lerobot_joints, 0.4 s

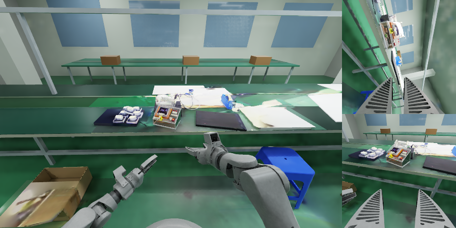R joints -83 -5 -10 -139 0 -66 5, 416 -103 181, 82 23 -52, 27 -96 0, 89. L joints 73 34 29 -72 -101 9 -39, 424 119 82, 82 -57 1, -13 -18 97, 29. Base. Camera -118 26 685, 87 0 -50, 0 -100 1
{"right_j1.pos": -83.2, "right_j2.pos": -5.5, "right_j3.pos": -10.4, "right_j4.pos": -139.5, "right_j5.pos": -0.1, "right_j6.pos": -66.5, "right_j7.pos": 5.4, "right_grip.pos": 74, "left_j1.pos": 73.3, "left_j2.pos": 34.1, "left_j3.pos": 28.6, "left_j4.pos": -72.0, "left_j5.pos": -101.4, "left_j6.pos": 9.3, "left_j7.pos": -38.6, "left_grip.pos": 24, "forward.pos": 0.0, "left.pos": 0.0, "turn_left.pos": 0.0}

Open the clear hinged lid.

{"right_j1.pos": -83.2, "right_j2.pos": -5.5, "right_j3.pos": -10.4, "right_j4.pos": -139.5, "right_j5.pos": -0.1, "right_j6.pos": -66.5, "right_j7.pos": 5.4, "right_grip.pos": 74, "left_j1.pos": 73.3, "left_j2.pos": 34.1, "left_j3.pos": 28.6, "left_j4.pos": -72.0, "left_j5.pos": -101.4, "left_j6.pos": 9.3, "left_j7.pos": -38.6, "left_grip.pos": 25, "forward.pos": 17.9, "left.pos": 9.5, "turn_left.pos": -0.6}
